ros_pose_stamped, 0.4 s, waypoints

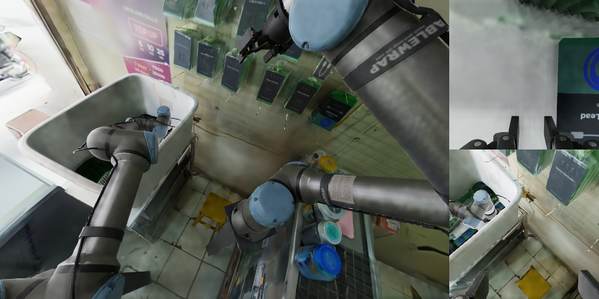R 370 -353 435, 48 3 -88, 2 -100 -2, 88. L 733 -111 -362, -1 0 -100, 69 -72 0, 28. Camera -59 -40 663, 49 -36 -80, -37 -91 19
right_pose: {position: {x: 0.3695, y: -0.3528, z: 0.4353}, orientation: {x: -0.969, y: -0.010, z: -0.247, w: 0.011}}
right_gripper: {position: 0.0876}
left_pose: {position: {x: 0.7329, y: -0.1109, z: -0.3623}, orientation: {x: -0.927, y: -0.375, z: 0.003, w: 0.001}}
left_gripper: {position: 0.0279}

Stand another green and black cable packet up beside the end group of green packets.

left_pose: {position: {x: 0.7341, y: -0.1136, z: -0.3627}, orientation: {x: -0.927, y: -0.375, z: 0.003, w: 0.001}}
left_gripper: {position: 0.0281}
